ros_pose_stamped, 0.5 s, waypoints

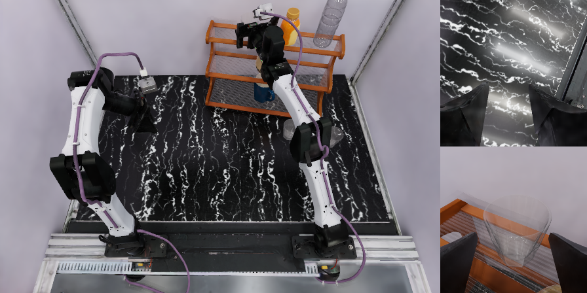R 693 -72 334, 94 32 12, 32 -95 0, 90. L 329 241 258, 16 -74 -65, -89 -39 22, 51. Camera -168 9 967, 50 2 -86, 1 -100 -2
right_pose: {position: {x: 0.6933, y: -0.0723, z: 0.3341}, orientation: {x: -0.656, y: -0.109, z: -0.737, w: 0.119}}
right_gripper: {position: 0.0896}
left_pose: {position: {x: 0.3293, y: 0.2412, z: 0.2583}, orientation: {x: 0.783, y: -0.458, z: 0.285, w: 0.308}}
left_gripper: {position: 0.0506}

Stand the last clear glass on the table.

right_pose: {position: {x: 0.6924, y: -0.0731, z: 0.3410}, orientation: {x: -0.652, y: -0.107, z: -0.741, w: 0.121}}
right_gripper: {position: 0.0375}
left_pose: {position: {x: 0.3292, y: 0.2412, z: 0.2582}, orientation: {x: 0.783, y: -0.458, z: 0.286, w: 0.309}}
left_gripper: {position: 0.0493}
